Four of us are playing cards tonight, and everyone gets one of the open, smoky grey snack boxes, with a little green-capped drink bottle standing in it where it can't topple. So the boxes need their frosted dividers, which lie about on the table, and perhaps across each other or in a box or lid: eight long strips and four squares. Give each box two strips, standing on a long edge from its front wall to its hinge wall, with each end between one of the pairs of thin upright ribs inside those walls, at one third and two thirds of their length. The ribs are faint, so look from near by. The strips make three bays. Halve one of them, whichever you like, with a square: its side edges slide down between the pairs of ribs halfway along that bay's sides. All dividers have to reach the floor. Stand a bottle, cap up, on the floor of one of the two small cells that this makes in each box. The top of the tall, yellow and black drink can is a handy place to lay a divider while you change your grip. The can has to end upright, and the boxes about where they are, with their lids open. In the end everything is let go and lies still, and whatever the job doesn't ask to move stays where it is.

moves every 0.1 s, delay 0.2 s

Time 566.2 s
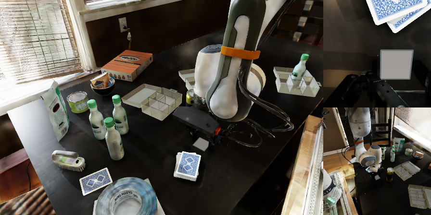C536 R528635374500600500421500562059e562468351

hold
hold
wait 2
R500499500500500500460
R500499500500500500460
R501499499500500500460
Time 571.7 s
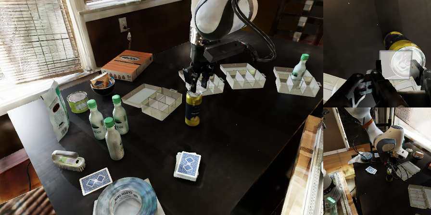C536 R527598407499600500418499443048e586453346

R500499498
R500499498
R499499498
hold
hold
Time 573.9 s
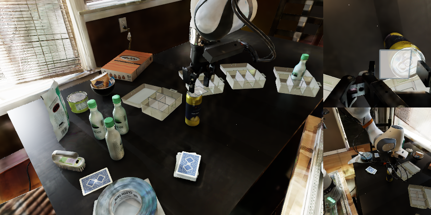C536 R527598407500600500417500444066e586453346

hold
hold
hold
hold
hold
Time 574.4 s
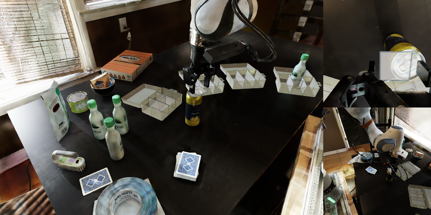C536 R527599406500600500417500444066e587453346

R499493501
R499486501
R500478502
R502471503
R505473503495500506500
R508478503490500513500
R510484503486500519500
R511489503484499522500
R509491501484498524494
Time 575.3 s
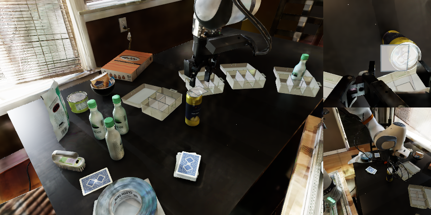C536 R528593408493600496417492445066e590451344

R505491500484498525494
R501491502485498526492
R497491504485498527500
R495493507485498527493
R495495510485498528500
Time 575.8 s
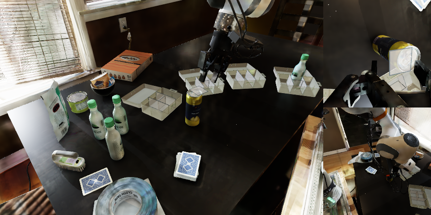C536 R534592408468592477423461450058e594451347

R495498512485499528493
R495500514485499528500
R494502514485500529494
R492504514485500529500
R490505514485501529492
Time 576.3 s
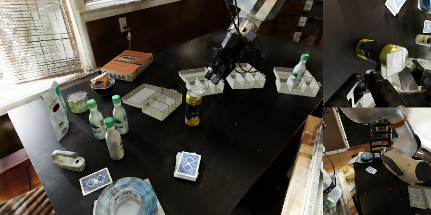C536 R537591408445573459438432461049e597455358

R490506514486501529500
R489504514490501523500
R489503514491502522500
R487501514491502523500
R487498513492502521500
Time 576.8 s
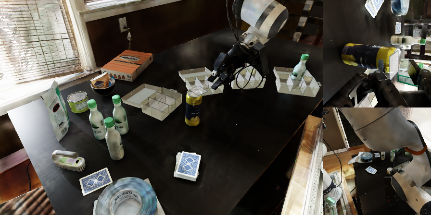C536 R538595409429548448459412476041e600466374

R488499514491502522500
R488500514490503523500
R488499514492503521500
R489498515495503517500
R489496515498503513500
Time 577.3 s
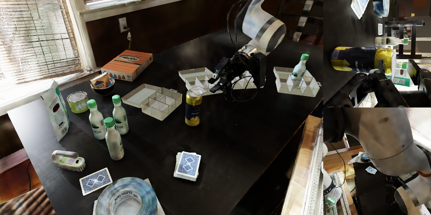C536 R538597408423527442475404488041e603477384

R489491515500503510500
R489489514501503508500
R490488513502503507500
R490488512501503507500
R493491509501503506500
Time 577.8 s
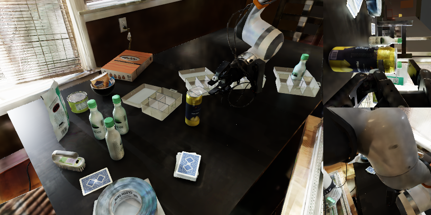C536 R537599409421519442483402492041e604483389

R496495506501502504500
R499499503
hold
hold
hold
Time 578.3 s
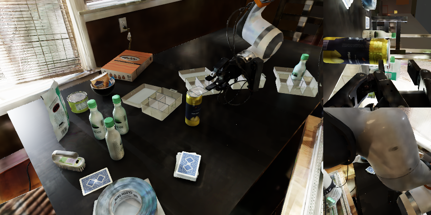C536 R535596412418515444488401491041e605484389

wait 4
R493502495
R485503491
R481505488
R481507487
R486509488
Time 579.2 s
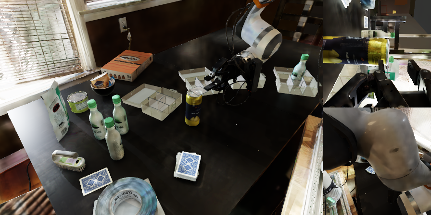C536 R533595411418513444490401492041e605484390

R491509491501501497500
R496508494501501496460
R499508496501502496460
R499508496501502496461
R499507496501501496472
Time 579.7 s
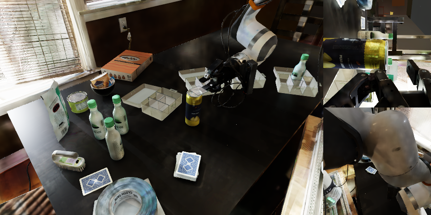C536 R529595409419512443491401493033e604485390

R500507496501501496481
R499505496501501497491
R499503497
R499500498
hold
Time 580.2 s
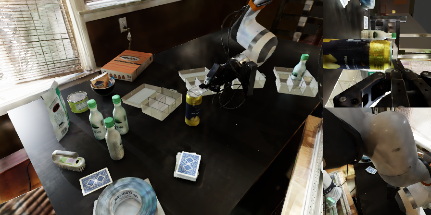C536 R529597409418513444489401493001e603485390

hold
hold
hold
hold
R501493500
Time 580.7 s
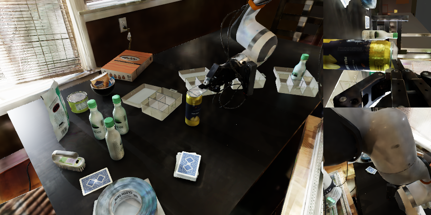C536 R528597408418515444487401492001e603483389

R501487500
R510482508504495495499
R519479517507490490499
R530483525510486485499
R536490532512484483499
R529496527509487486499
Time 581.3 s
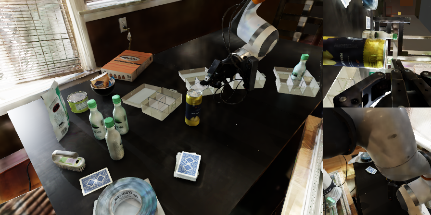C536 R531594410421520442484402487001e603480387

R530502528509487486499
R533507529510486485499
R528509525508488487499
R531507529509487487499
R534506532511486486499
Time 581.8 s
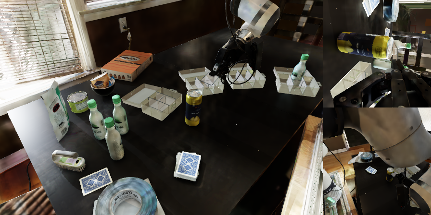C536 R541591420435541436473409469001e602475383

R529506527509488488499
R531505531510488487499
R534506533511487486499
R530506528509489488499
R532505531511488488499
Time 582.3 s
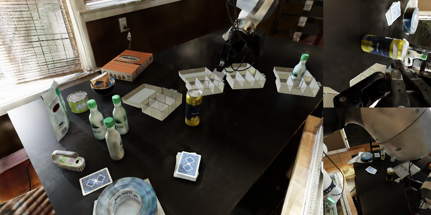C536 R550591429449557436468418453001e601475383

R536506533513487488499
R531506528511489490499
R534505530512487490499
R537506533514486490499
R532506528512487491499
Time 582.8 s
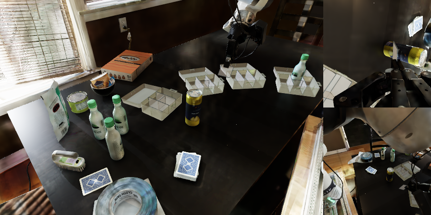C536 R559592439464572440466430437001e599475382

R534506530513487492499
R537506533515485492499
R533506528512488493499
R535506530513487492499
R537507532515486492499
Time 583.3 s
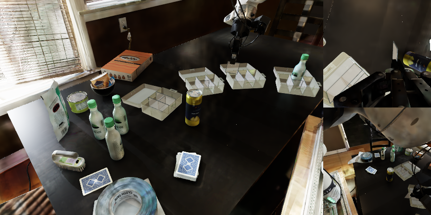C536 R569593449478584450470445422001e599474381

R532507527512488493499
R534508527513487494499
R537510528515486494499
R533509522512488494499
R535511522513487494499
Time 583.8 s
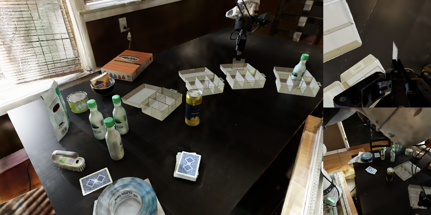C536 R578594460489593464478462410001e599473381

R537512525515486495499
R531510520513488496499
R532512519512488496499
R530512517512488497499
R530513518511488497499
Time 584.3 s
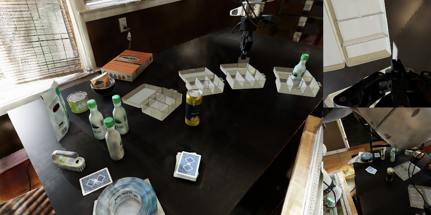C536 R587598470496598481489481402001e600472380

R526511512508490497499
R521513508506492497499
R517514506505494498499
R514515505504494498499
R513515504503495498499
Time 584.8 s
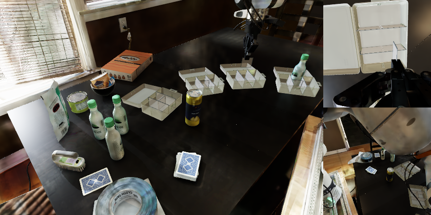C536 R594601476498600494499494400001e601471380

R513515504502495498499
R512515504502495498499
R512516505502495498499
R511517505502496498499
R510516505501496498499
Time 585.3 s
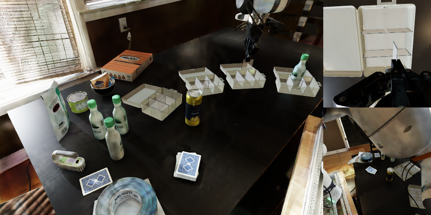C536 R595603477499600498502498400001e601471380

R509513504500497499499
R508511504500497499499
R508510504499497499499
R507509504
R506510503
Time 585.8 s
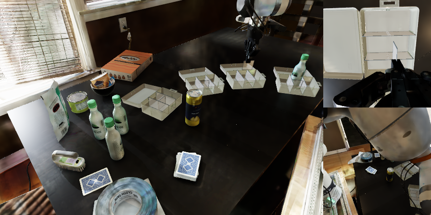C536 R596605477499600500504500400001e602472380

R505509504
R503506505
R501503506
R499500505
R499499503
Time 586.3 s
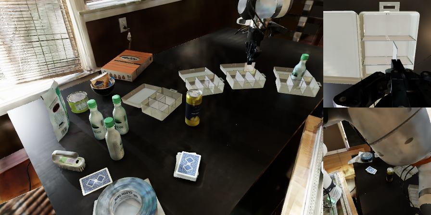C536 R598608477500600499506499400001e603473381

hold
hold
R500499498
R500500498
R500500498
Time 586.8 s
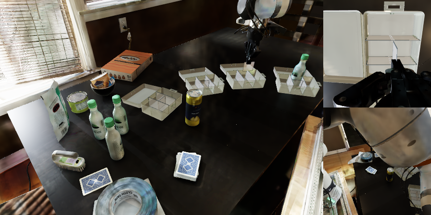C536 R598608479500600500506500400001e603474382

R500500498
R500500498
R500500498
R500500498
R500500498
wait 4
R499500499501500500499
R499501499
R498502499502500500499
R497503499503500500499
R497504498504500500499
R496505498504500500499
R497505498504500500499
R497504499504500500499
R498503500504501500499
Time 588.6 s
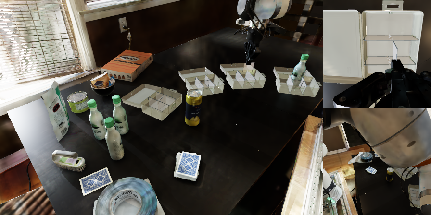C536 R598608478500600500506500400001e603474382

R498502500504501500499
R498501500503501500499
R498501500503501500499
R498501499
R498500499
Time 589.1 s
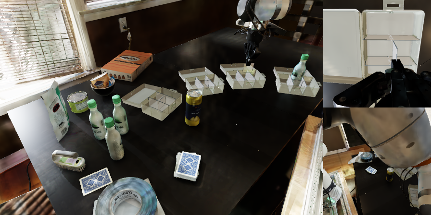C536 R598609478500600501506501400001e603474382

R499499498
R500497499
R501497499
R501497499
R501497499
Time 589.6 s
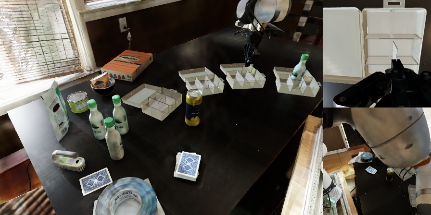C536 R597610478500600503506503400001e602474382

R501498499
hold
hold
hold
hold
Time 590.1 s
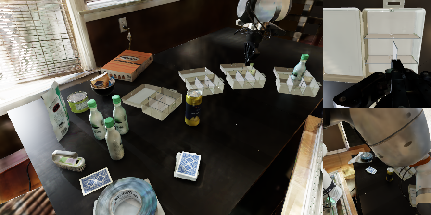C536 R597609478500600503506503400001e602473382

R501503500
R501505500
R500505500
R500505501
R500504501
R500504502
R500504502
R500504502
R500503502
R500503502
R500503503
R500503503
R500502503
R500501504
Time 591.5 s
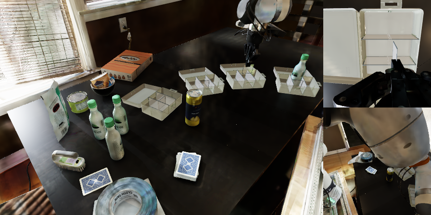C536 R597610477500600502505502400001e602473382

R500500504
R500499504
R500499503
R500500502
hold
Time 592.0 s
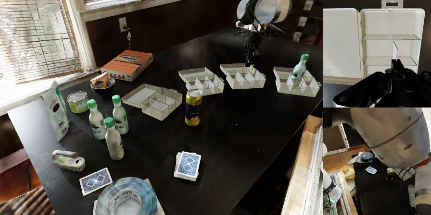C536 R597610477500600503505503400001e602474382

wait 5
R500502499
R500505499
R500506499
R500505500
R499503501
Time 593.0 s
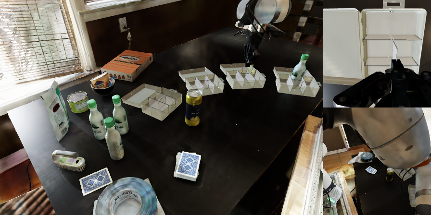C536 R597611478500600503506503400001e602474382

R499502501
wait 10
R499499500
R500497500
R500492500
R499487500
R499487499
R499487499
R500488498
R500488498
R500488498
R500488497
R500490496
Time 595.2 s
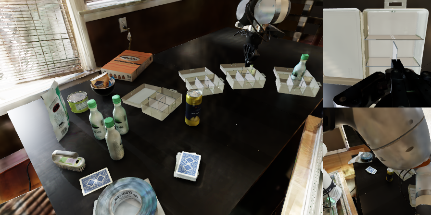C536 R597611478500600503506503400001e602474383

R500493494
R500497493
R501500494
R501502495
R501502496
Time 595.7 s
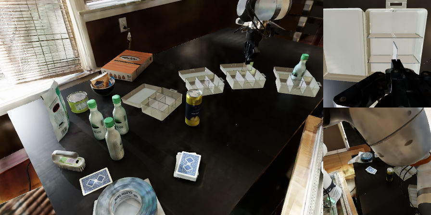C536 R597608479500600504506504400001e602473381

R500501498
hold
hold
hold
hold
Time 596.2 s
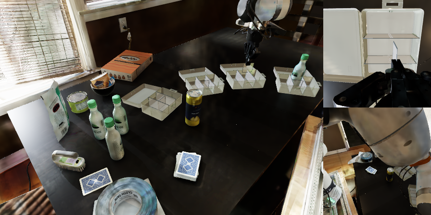C536 R597608477500600503505503400001e603473381

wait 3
R501501500
R501502500
R501503500
R500503500501499499499
R500504501
R500504502
R500503503
R501503503
R501503503
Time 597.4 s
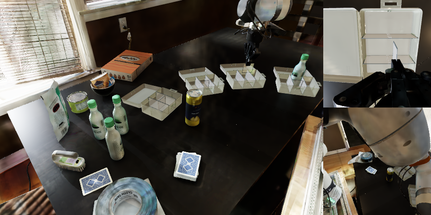C536 R597609477499600502505502400001e603473381

R501503503
R500502504
R500502504
R500502503
R500502502
R500503501
R499502501
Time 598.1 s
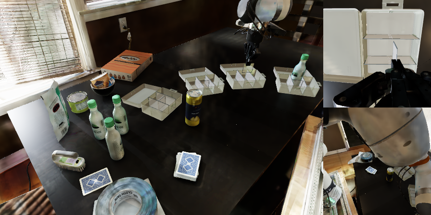C536 R597609477500600503506503400001e603473381

R499502501
hold
hold
hold
hold
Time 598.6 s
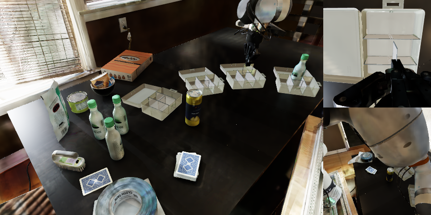C536 R597610477500600503507503400001e602473381

hold
hold
R501502502
R501504502
R501504502
R501503502
R501502502
R501501502
R501500502
R501500502
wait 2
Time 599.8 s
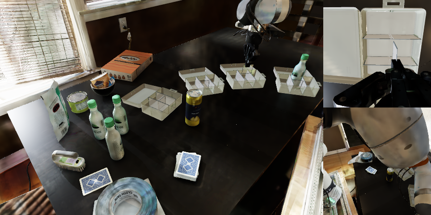C536 R597611477500600504507503400001e602474382

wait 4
R499502499
R499505499
R499506499
R499505500
R499503501
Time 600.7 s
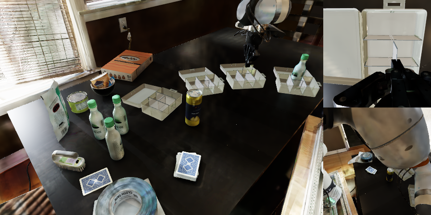C536 R597611478500600503506503400001e602474382

R499502501
R499502500
R499502500
R499502500
R499502500
R499502500
R500502500
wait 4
R500499500
R500497499
R500491499
R500487499
R500487499
R500487499
R500487499
R500487499
R500488498
R500490497
R500493495
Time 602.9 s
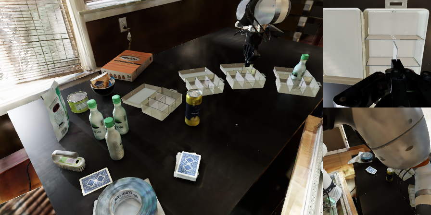C536 R597611479500600504506504400001e602474382

R501497493
R501500493
R501501495
R501502496
R500501498
